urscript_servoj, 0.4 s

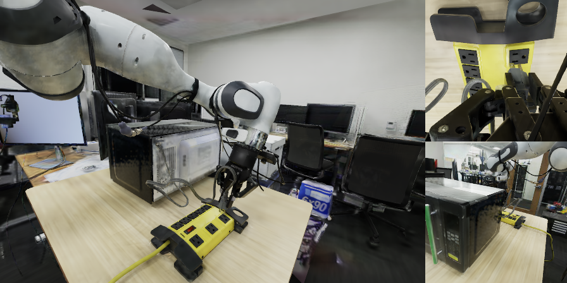R joints -9 65 -36 -53 28 90 150, 609 -314 99, -32 13 -94, -13 -99 -9, 24. Camera 224 -530 380, 79 57 -24, 59 -80 5
servoj([-0.1513, 1.1358, -0.6200, -0.9295, 0.4962, 1.5631, 2.6146])
rq_move(187)

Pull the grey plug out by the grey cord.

servoj([-0.1747, 1.1983, -0.6215, -0.8413, 0.4819, 1.5402, 2.5846])
rq_move(254)
